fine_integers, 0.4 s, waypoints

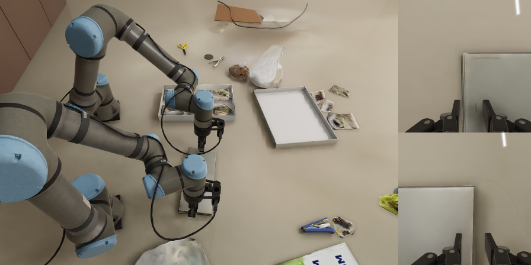R 354 -376 49, 0 0 -100, -32 -95 0, 32. L 455 -82 46, 0 0 -100, -32 -95 0, 32. Camera 280 -787 977, 15 64 -75, 98 -22 0
35385,-37584,4897,30984,-5065,-32,3227,45469,-8197,4603,-30976,5142,28,3156

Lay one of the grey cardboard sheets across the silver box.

35715,-37152,4187,30990,-5056,-9,3184,45803,-7861,3848,-30972,5168,5,3206
